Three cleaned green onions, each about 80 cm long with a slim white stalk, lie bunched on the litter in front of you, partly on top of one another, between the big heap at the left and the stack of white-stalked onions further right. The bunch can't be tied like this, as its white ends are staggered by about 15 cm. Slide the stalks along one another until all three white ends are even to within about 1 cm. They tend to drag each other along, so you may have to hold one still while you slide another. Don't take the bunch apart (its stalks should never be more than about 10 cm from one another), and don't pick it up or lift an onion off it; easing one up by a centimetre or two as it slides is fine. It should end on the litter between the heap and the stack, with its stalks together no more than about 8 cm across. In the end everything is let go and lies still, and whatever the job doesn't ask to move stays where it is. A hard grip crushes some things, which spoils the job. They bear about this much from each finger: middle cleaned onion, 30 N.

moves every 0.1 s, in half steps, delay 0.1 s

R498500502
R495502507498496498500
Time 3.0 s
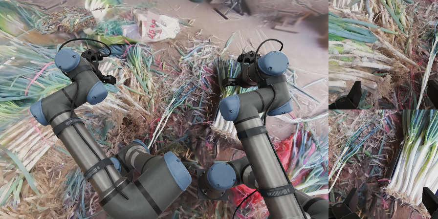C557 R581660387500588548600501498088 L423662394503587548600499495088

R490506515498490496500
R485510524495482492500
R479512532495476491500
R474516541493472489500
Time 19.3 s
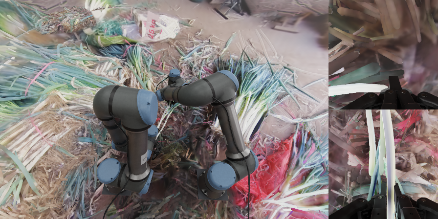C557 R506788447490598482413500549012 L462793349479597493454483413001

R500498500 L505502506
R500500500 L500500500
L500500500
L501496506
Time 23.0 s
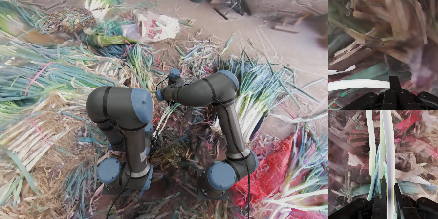C557 R506788447490598482413500549012 L464791352490599492454488412000

L503496506504500498500
L503496506
L503496506504500498500
L503498506504500498500
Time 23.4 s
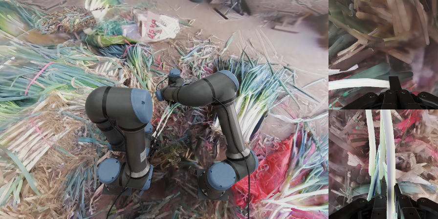C557 R506788447490598482413500549012 L465791353492599493453490412001

L503498508506500497500
L503500506
hold
L502500504502500498500
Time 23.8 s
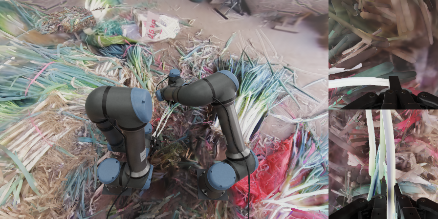C557 R506788447490598482413500549012 L465790354493600496453493412001

L503500506504500498500
L503500506
L502500504504500500500
L502500504504500498500
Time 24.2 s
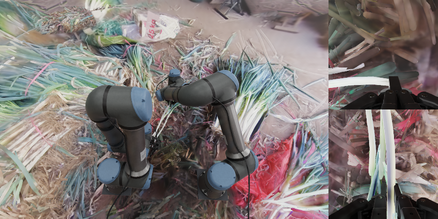C557 R506788447490598482413500549012 L465790355494600498453495412000

L503498506
L502500504502500498500
L503498506
L503500506504500500500
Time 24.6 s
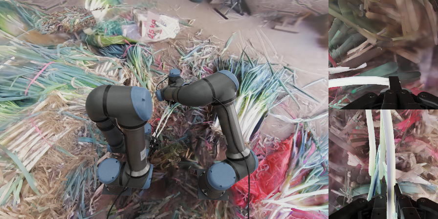C557 R506788447490598482413500549012 L466790356495600499453497412000

L503500506
L503500506
L503498506502500498500
L503498506
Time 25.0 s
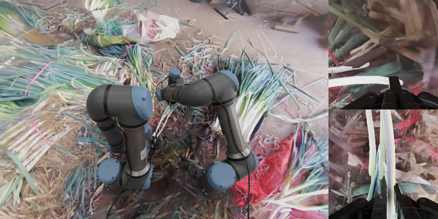C557 R506788447490598482413500549012 L466790357495600501453499412001

L503498506
L502500504
L505500506502500500500
L505500508
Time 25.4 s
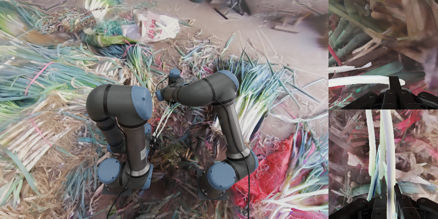C557 R506788447490598482413500549012 L467790357496600502453500412001

L505498508
L503498506502500500500
L503498506
L503500506504500498500
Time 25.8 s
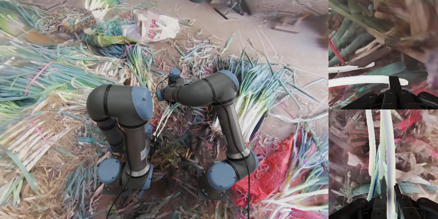C557 R506788447490598482413500549012 L467790358496600503453501412001

L503500506
L503500506
L503500506
L503500506502500500500
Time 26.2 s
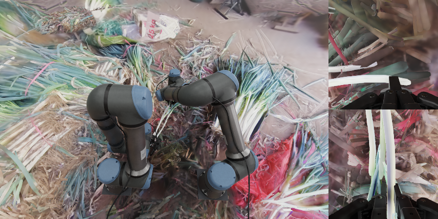C557 R506788447490598482413500549012 L468790359498600504453502412001

L503498506
L503498506504500500500
L504500504
L505500506
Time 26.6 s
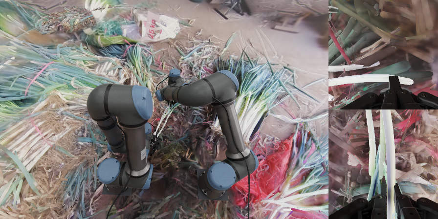C557 R506788447490598482413500549012 L468789360498600505453504412001

L504500504502500498500
L503498506
L503498506
L502500504
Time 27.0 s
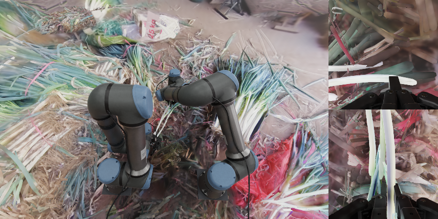C557 R506788447490598482413500549011 L469789361499600506453505412001

L503500508502500500500
L503500508
L503498508504500500500
L503498506
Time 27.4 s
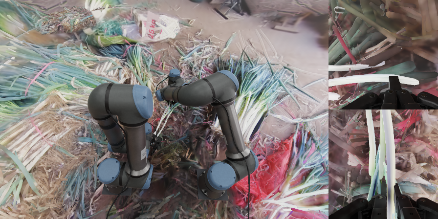C557 R506788447490598482413500549011 L469789362499600508454506412001

L503498506
L502500502
hold
hold
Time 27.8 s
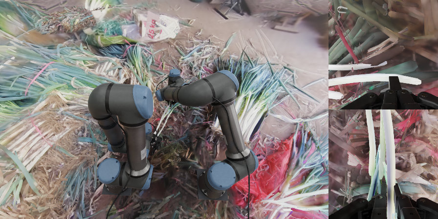C557 R506788447490598482413500549011 L469789362499600508454507412001

hold
hold
R500498500500500500514
hold
hold
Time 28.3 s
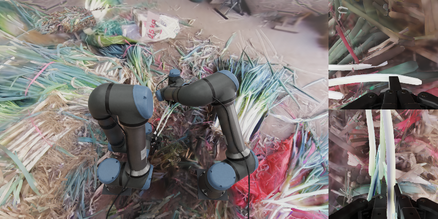C557 R506788447490598482413500549019 L469789363499600508454507412001

R500498500500500500492
R500498500500500500485
R500498500500500500485
hold
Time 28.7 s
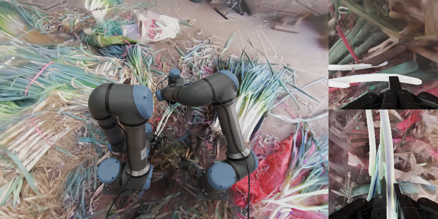C557 R506788446490598482413500549011 L469789363499600508454507412001

hold
hold
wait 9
R500500500500500500508 L500500500500548502519
R500500500500500500508 L500500500499594506519
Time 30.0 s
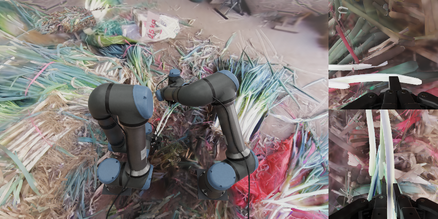C557 R506788447490598482413500549010 L469789363499600508451507413002

R500502500500500500508 L500500500499630510517
R500504500 L500502498497628510500
R500506500 L500502498499630510500
R500508500 L500502498497630510500
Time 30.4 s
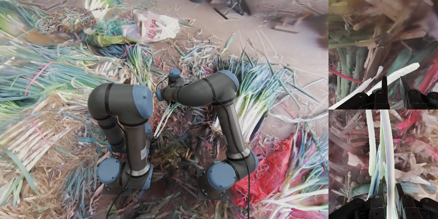C557 R506788447490598482413500549018 L469789363500600508405502469020

R500508500 L500500500499630510500
R500508500 L498500498499628512500
R500508500 L500502498499582508500
R500508500 L500504498500534504500
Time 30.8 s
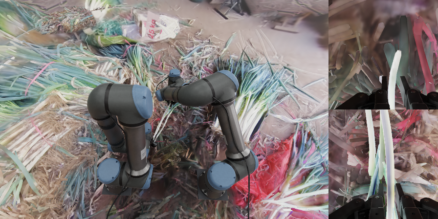C557 R506788447490598482413500549018 L469789363499600508415495553020

R500508500 L502506496
R500506500 L502504498
R500506500 L502506496
R500506500 L502506498
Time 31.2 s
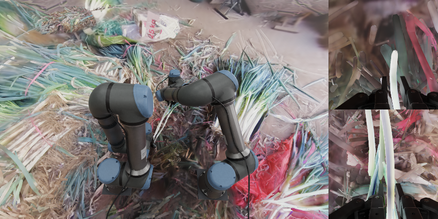C557 R506789447490598482413500549018 L470790363499600508415495553020

R500506500 L500506498
R500504500 L500504498
R500504500 L500506498
R500504500 L500506498
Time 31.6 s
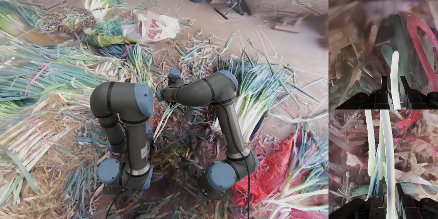C557 R506790447490598482413500549018 L470791362499600508415495553020

R500504500 L500506498
R500504500 L500506498
R500504500 L500506498
L500506498
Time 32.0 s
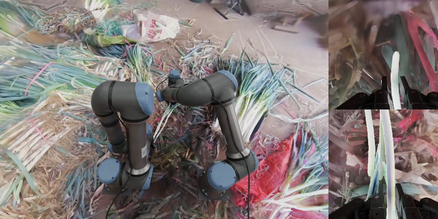C557 R506790447490598482413500549018 L470791362499600508415495553020

L500506498
L500506498
L500500500
L500500500
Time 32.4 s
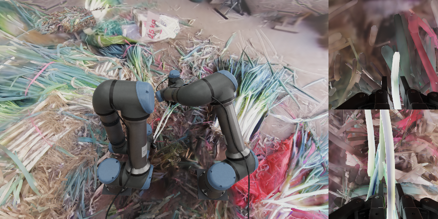C557 R506790447490598482413500549018 L470792362499600508415495553020

hold
hold
hold
hold
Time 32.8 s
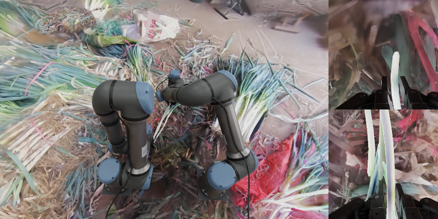C557 R506790447490598482413500549018 L470792362499600508415495553020

L498500498507498511500
L496498498513498525500
L498500498518498534500
L500502500518498534500
L500504500518496532500
